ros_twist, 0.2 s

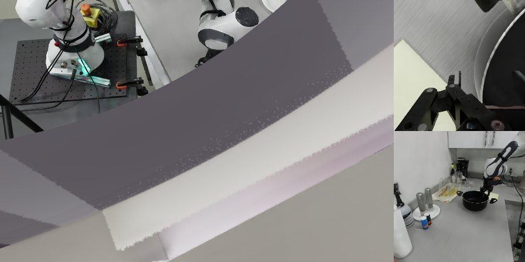R 564 -157 89, -1 3 -100, 46 89 2, 64. Camera 366 -777 1100, 4 38 -92, 100 -9 0

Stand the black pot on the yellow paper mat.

twist: {linear: {x: 0.002, y: 0.001, z: -0.021}, angular: {x: -0.01, y: 0.03, z: -0.01}}
gripper: {position: 0.064}
